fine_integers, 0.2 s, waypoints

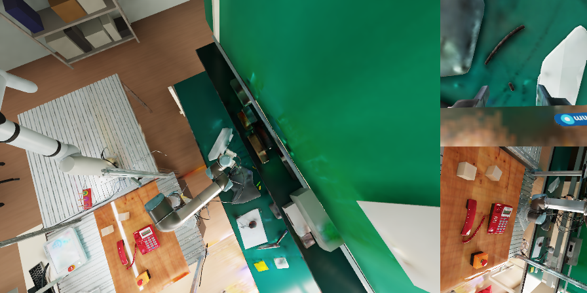R 527 233 144, 13 7 -99, -51 86 0, 70. Camera 405 125 1422, 10 19 -98, 89 -46 0
52674,23269,14398,-7890,28904,569,6952

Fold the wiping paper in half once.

50063,17762,14937,-7892,28911,565,7030
